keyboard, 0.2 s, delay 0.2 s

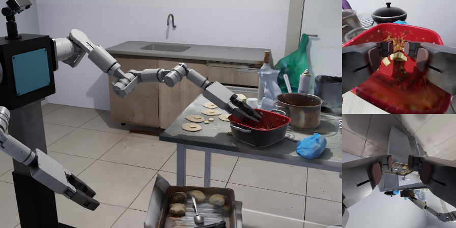R -295 797 1231, 61 74 29, -36 -8 93, 58. L 408 646 1666, 79 48 -38, -46 4 -89, 43. Base. Head 20 57. Camera 734, 0 34 94, 100 0 0

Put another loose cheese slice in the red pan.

R> x3 L> a35 r25 w31 q9 l1 z6
